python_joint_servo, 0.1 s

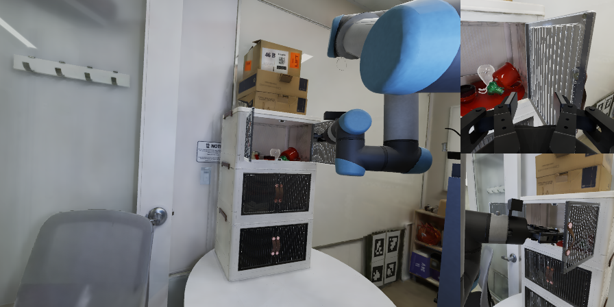R joints -216 -33 130 -268 -86 0, 549 -213 686, 84 -52 -15, -53 -85 -1, 48. Camera -68 461 628, 94 -35 -3, -35 -94 6
arm.servo_j([-3.770, -0.578, 2.262, -4.680, -1.502, -0.002])
arm.gripper.move(0.048)

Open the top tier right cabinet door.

arm.servo_j([-3.803, -0.581, 2.261, -4.677, -1.471, -0.009])
